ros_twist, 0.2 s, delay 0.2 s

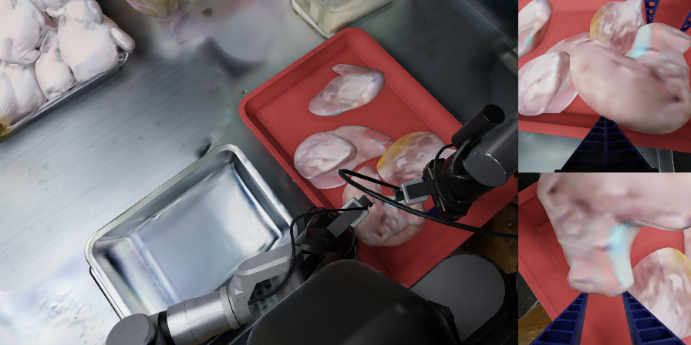R 137 -412 88, 7 20 -98, 91 -42 -2, 45. L 214 -265 74, 16 -75 -65, -99 -14 -9, 0. Camera 141 23 1026, 26 -20 -94, -61 -79 0

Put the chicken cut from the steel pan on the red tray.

right_twist: {linear: {x: -0.001, y: 0.000, z: -0.016}, angular: {x: 0.00, y: 0.00, z: 0.00}}
right_gripper: {position: 0.044}
left_twist: {linear: {x: 0.002, y: -0.002, z: -0.018}, angular: {x: 0.00, y: 0.03, z: 0.01}}
left_gripper: {position: 0.000}
